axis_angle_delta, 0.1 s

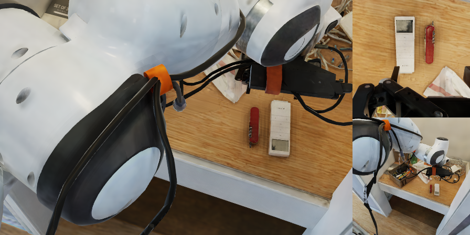R 638 -218 135, 0 1 -100, -29 96 1, 88. Camera 85 -266 930, 46 21 -86, 41 -91 0

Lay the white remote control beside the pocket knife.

position: -0.3 0.0 0.2; rotation: -0.45 0.67 -0.59 0.6; gripper: 8.8
